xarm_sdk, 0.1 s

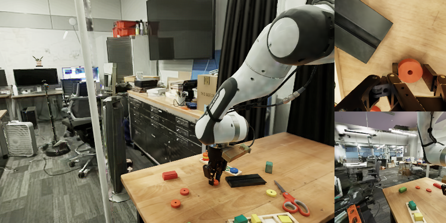R 573 -249 15, 2 0 -100, 5 100 0, 36. Camera 127 430 515, 72 -66 -24, -68 -73 -1
arm.set_servo_cartesian([573.3, -248.8, 14.9, -180.0, 1.4, 176.9])
arm.set_gripper_position(374)

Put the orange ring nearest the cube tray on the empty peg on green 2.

arm.set_servo_cartesian([572.9, -250.4, 27.1, -180.0, 1.4, 177.0])
arm.set_gripper_position(0)
